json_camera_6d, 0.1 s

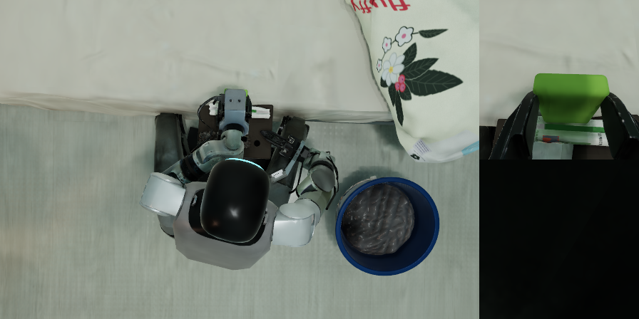R 66 -70 1452, -88 -48 5, -3 -5 -100, 20. L -10 -160 1366, 4 -80 60, 100 6 0, 50. Camera 1895, -1 3 -100
{"right": {"position": [0.066, -0.070, 1.452], "rotation": [-0.482, 0.876, -0.029, -0.029, -0.049, -0.998], "gripper": 0.020}, "left": {"position": [-0.010, -0.160, 1.366], "rotation": [0.034, -0.597, -0.802, 0.998, 0.055, 0.001], "gripper": 0.050}}

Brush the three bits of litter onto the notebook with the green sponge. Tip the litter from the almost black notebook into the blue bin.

{"right": {"position": [0.066, -0.070, 1.452], "rotation": [-0.482, 0.876, -0.029, -0.029, -0.049, -0.998], "gripper": 0.000}, "left": {"position": [-0.011, -0.163, 1.362], "rotation": [0.035, -0.597, -0.801, 0.998, 0.056, 0.002], "gripper": 0.010}}
